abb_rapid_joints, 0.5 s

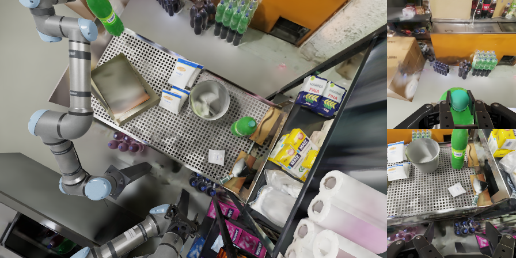R joints 59 -146 115 -84 -75 -29, 260 -173 436, 50 0 -87, 1 -100 1, 87. L joints 118 -43 24 -114 -101 12, 789 762 477, 69 14 -71, 20 -98 0, 31. Camera 493 -39 1333, 6 5 -100, 58 -81 -1
T_ROB_R: MoveAbsJ [58.7,-146.5,114.5,-84.1,-75.4,-28.8], vmax, fine, tool0;
T_ROB_R: g_MoveTo 87.3;
T_ROB_L: MoveAbsJ [118.0,-42.9,23.6,-114.2,-101.3,11.5], vmax, fine, tool0;
T_ROB_L: g_MoveTo 31.1;

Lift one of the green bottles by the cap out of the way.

T_ROB_L: MoveAbsJ [118.9,-42.0,22.5,-114.1,-102.1,12.0], vmax, fine, tool0;
T_ROB_L: g_MoveTo 0.0;
